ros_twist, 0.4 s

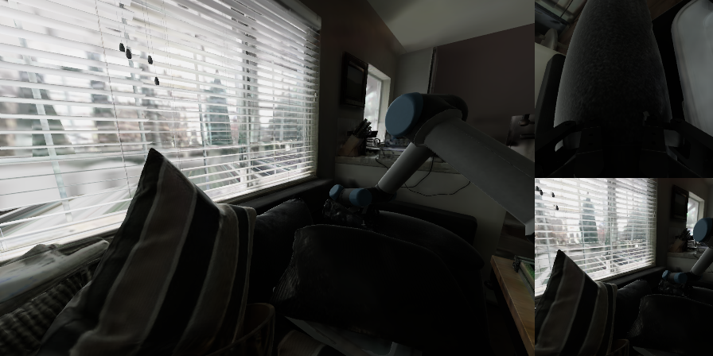R 486 -413 382, -58 -55 -60, 3 72 -69, 32. Camera 305 622 826, 66 -72 -21, -74 -67 -3

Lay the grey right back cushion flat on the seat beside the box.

twist: {linear: {x: -0.018, y: -0.073, z: -0.152}, angular: {x: 0.11, y: -0.02, z: 0.01}}
gripper: {position: 0.000}
